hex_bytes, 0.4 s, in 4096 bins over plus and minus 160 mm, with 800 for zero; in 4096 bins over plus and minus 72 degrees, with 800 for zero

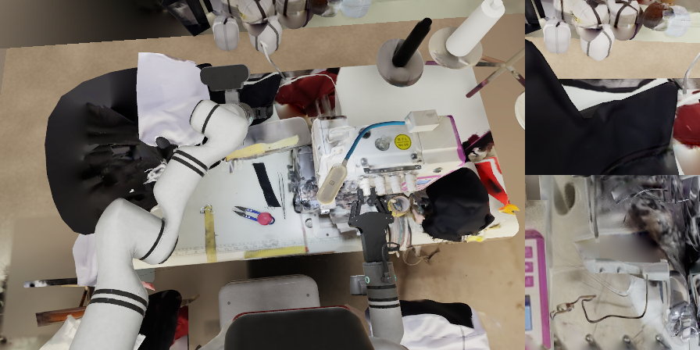R 217 664 127, -7 0 100, -100 0 -7, 20. L -25 772 366, 16 87 47, 98 -17 -2, 0. Camera 874, 0 97 25, 100 0 0

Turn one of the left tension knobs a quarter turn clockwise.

800800800800800800D838027F380A800800800FFF
